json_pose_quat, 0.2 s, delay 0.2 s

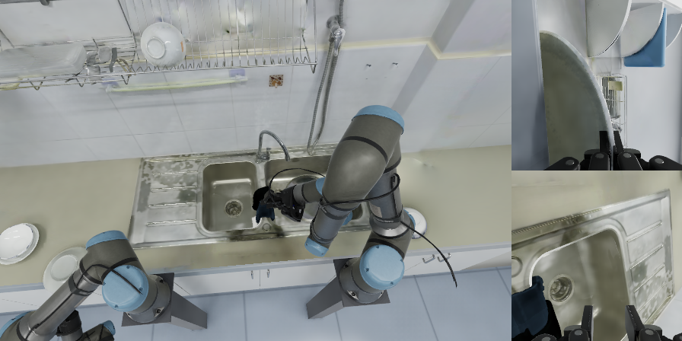R 316 -66 215, 18 68 -71, 18 69 70, 31. L 78 789 33, 71 2 70, -70 -2 71, 5. Camera -175 3 1266, 53 -3 -85, -8 -100 -1
{"right": {"position": [0.316, -0.066, 0.215], "rotation": [0.049, 0.116, 0.919, 0.375], "gripper": 0.031}, "left": {"position": [0.078, 0.789, 0.033], "rotation": [0.644, 0.270, 0.277, 0.660], "gripper": 0.005}}

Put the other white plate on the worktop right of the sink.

{"right": {"rotation": [0.050, 0.116, 0.918, 0.375], "gripper": 0.030}, "left": {"position": [0.149, 0.803, 0.124], "rotation": [0.531, 0.318, 0.432, 0.656], "gripper": 0.000}}
